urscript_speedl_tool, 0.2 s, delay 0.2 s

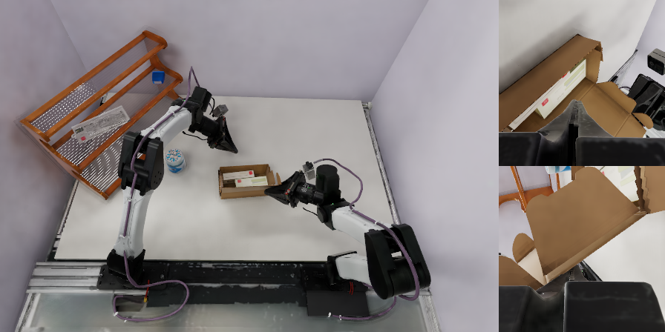R 103 852 430, -80 36 48, 30 93 -20, 0. L -12 865 595, 79 62 -3, 62 -78 8, 0. Camera 969, 4 85 52, 100 -5 0

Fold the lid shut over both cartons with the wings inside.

speedl(in_tool([0.000, 0.000, 0.000, 0.00, 0.00, 0.00]), a=5) # right
rq_move(255) # right
speedl(in_tool([0.007, -0.034, 0.030, 0.00, 0.01, 0.01]), a=5) # left
rq_move(255) # left
